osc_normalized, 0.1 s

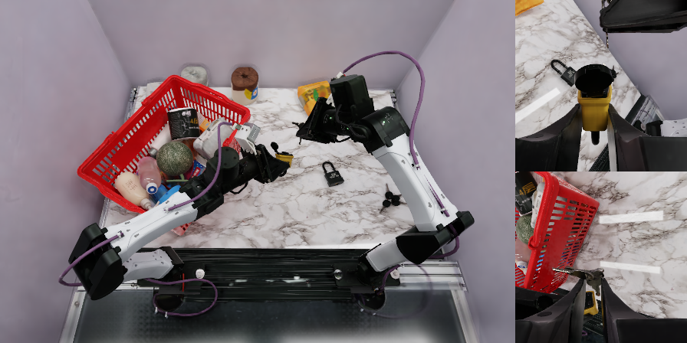R 317 -84 325, 60 40 -69, 0 -86 -50, 17. L 249 -24 279, 59 -80 -13, -59 -53 61, 25. Camera -151 56 973, 47 -2 -88, 0 -100 2

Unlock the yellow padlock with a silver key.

[0.005, 0.030, 0.034, 0.017, -0.033, 0.009, 1.00, 0.000, 0.000, 0.000, 0.000, 0.000, 0.000, 1.00]
